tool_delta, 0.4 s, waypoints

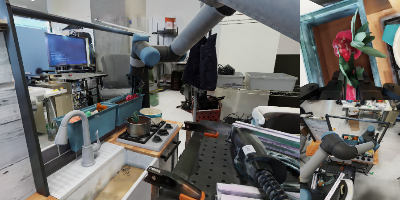R -90 187 947, -17 93 32, 73 34 -59, 8. Camera 502, 0 25 97, 100 0 0

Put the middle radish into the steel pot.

R483509454507499501492
